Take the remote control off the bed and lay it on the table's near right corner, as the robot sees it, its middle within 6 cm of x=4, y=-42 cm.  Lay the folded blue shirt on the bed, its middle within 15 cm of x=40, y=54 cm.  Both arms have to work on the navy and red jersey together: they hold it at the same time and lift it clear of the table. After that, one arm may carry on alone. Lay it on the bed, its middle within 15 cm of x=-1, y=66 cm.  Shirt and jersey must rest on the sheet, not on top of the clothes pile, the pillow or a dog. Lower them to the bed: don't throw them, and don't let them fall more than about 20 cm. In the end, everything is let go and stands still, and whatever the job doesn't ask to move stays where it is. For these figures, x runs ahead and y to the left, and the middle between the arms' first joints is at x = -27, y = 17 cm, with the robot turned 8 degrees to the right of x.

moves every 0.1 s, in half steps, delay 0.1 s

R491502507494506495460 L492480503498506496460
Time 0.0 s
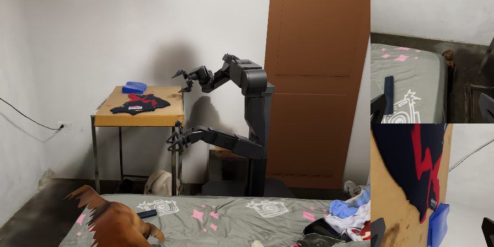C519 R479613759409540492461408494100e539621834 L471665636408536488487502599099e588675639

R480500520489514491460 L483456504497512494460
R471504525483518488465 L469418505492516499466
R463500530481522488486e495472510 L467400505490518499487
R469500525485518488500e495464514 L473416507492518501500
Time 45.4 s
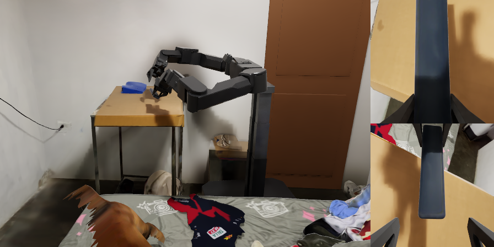C519 R450605730483562423416450479070e509568820 L453614697448572546585549519035e510584604

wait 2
R499508490
R496516479
R497526468
R498530458
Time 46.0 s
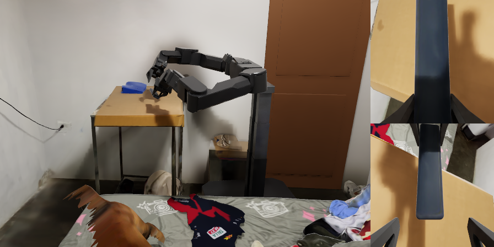C519 R449606729481561423415450481070e508569819 L453614697447572546585550519035e510584604

R502526460
R502516478
R502514484
R500516482
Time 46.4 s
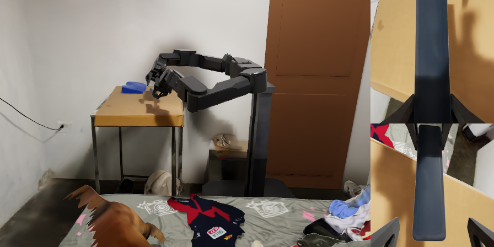C519 R448609723482561423416450481070e505571816 L453614697447572546585550519035e510584604

R502520476
R504518478
R502516482
R502516484
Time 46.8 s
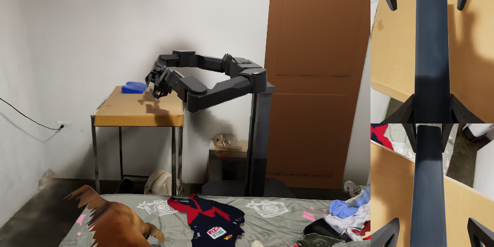C519 R448611721482560422416450481070e504572815 L453614697447572545585550519035e510584604

R502518482
R501516486
R503512492
R502508496
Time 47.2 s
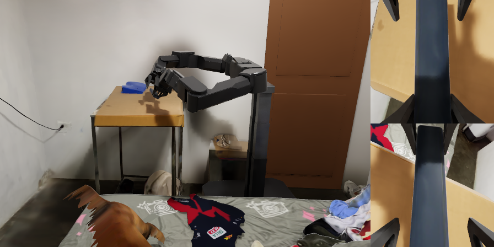C519 R448613719482560422416450480070e503572813 L453614697447572545585550519035e510584604

R500508496
R500508496
R502508496
R502506496
R502502498
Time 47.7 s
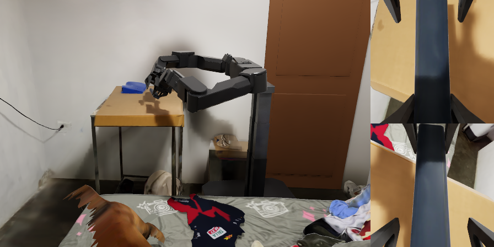C519 R448613718482561423416450480070e502572813 L453614697447572545585550519035e510584604

hold
hold
R500500498500502500460
R500500498500502500460
R504500498498500500460
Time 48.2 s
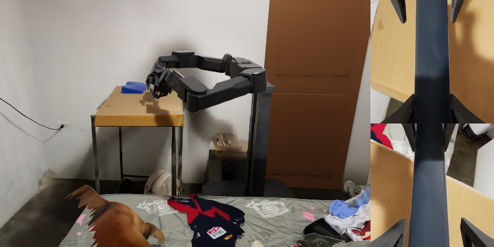C519 R447614719481562423416450480046e502572813 L452614697447572545585550520035e510584604

R500498500498500500464
R500498500500500500464
R500496500500500500464
hold
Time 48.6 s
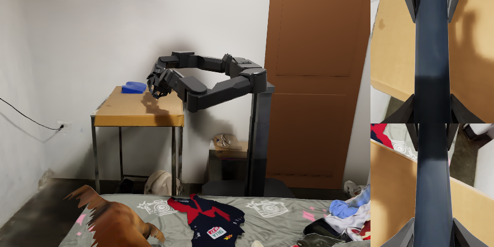C519 R447614718482561423416450480037e502572813 L452614697447572545584550520035e510584604

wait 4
L500500502500502500540
L500500500500502500540
L498500498500498500540
L500500500500498500539
L500500500500500500525
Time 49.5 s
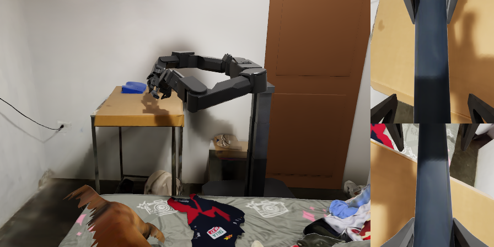C519 R447614718482562423415450480037e502572813 L452614697447572546585550520082e510584604

L500500500500500500511
hold
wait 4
R493498527 L507492487
R486496555 L517482476
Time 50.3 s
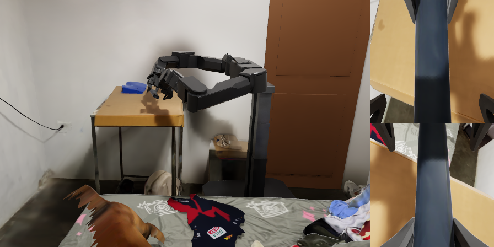C519 R448614718483561423415451479037e503572814 L452614697447572545585550520099e510584604

R474496582500510502490 L524474466
R470494599498520500490 L524466464
R478496600500518500490 L525468468
R486494563500512500490 L520478482
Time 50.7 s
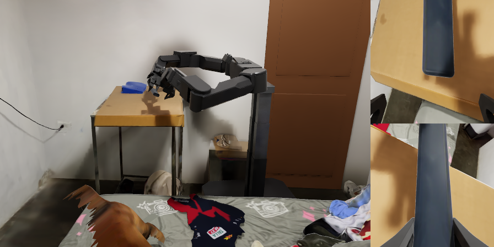C519 R447615730482561423414452482037e507572819 L456610691447572545585549520099e514582599

R492496559498518498490 L512478485506506499500
R505498569495524493490 L510476485513508493500
R509504587497528494490e561518556 L495470471513502495500
R515510586497528494490e567520555 L483476468513500495500
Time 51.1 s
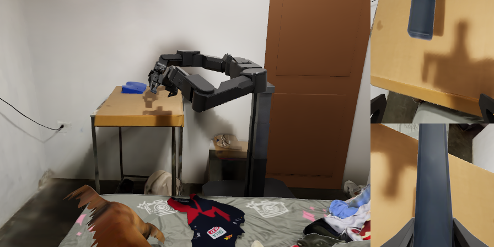C519 R446613742474561425411454494037e514573825 L460607689453572551587545517099e517581595

R523512571491528491490 L478480476515500493500
R524514559495522491490 L480484480513498493500
R526518565497522490490 L478486482513498493500
R525520569495528487490 L480486484517502492500
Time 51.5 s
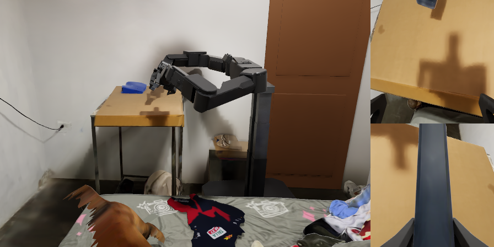C519 R448613755463559428410459513036e525575834 L458604687458569559590540517099e519581593

R524520561497522490490 L478490482513500491500
R528526565499524490490 L474492479513498491500
R527524567495528487490 L476492483515502489500
R531524555497520490490 L477496486511500491500
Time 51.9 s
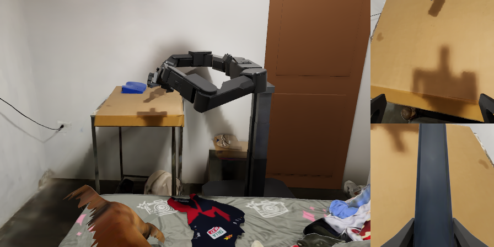C519 R451613766454558433412464531036e535575839 L457601686465565567593533516099e519581593

R526526565499524488490 L473498487513498491500e493520505
R530524563495528485490 L479496492517504490500e493522507
R527520553497522490490 L478498496515500491500
R528524561497524490490 L476498496513500491500
